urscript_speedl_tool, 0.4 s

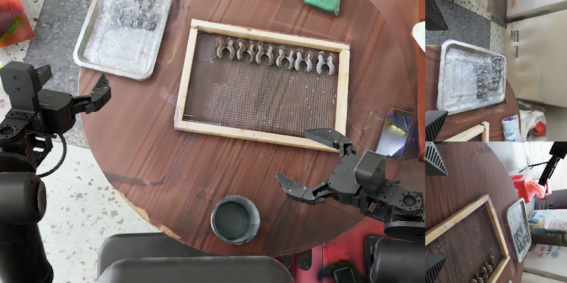R 212 730 165, -68 54 49, 60 2 80, 108. L -224 714 327, 15 57 81, 99 -3 -16, 108. Camera 868, 7 97 24, 100 -8 0

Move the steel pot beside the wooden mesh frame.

speedl(in_tool([-0.042, -0.262, 0.003, 0.63, 0.02, -0.48]), a=5) # right
rq_move(0) # right
speedl(in_tool([0.000, 0.000, 0.000, 0.00, 0.00, 0.00]), a=5) # left
rq_move(0) # left
